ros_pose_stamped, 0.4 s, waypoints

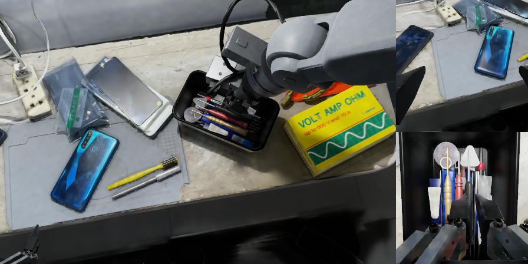R 485 -61 57, 18 28 -94, 84 -55 0, 11. L 298 340 148, 79 -20 -58, -25 -97 -1, 98. Camera 117 55 956, 33 -6 -94, -17 -99 0
right_pose: {position: {x: 0.4852, y: -0.0607, z: 0.0569}, orientation: {x: -0.867, y: -0.467, z: -0.150, w: 0.082}}
right_gripper: {position: 0.0106}
left_pose: {position: {x: 0.2982, y: 0.3397, z: 0.1480}, orientation: {x: 0.882, y: -0.114, z: 0.455, w: 0.053}}
left_gripper: {position: 0.0984}

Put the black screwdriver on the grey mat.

right_pose: {position: {x: 0.5044, y: -0.0312, z: 0.0564}, orientation: {x: -0.867, y: -0.467, z: -0.151, w: 0.083}}
right_gripper: {position: 0.0102}
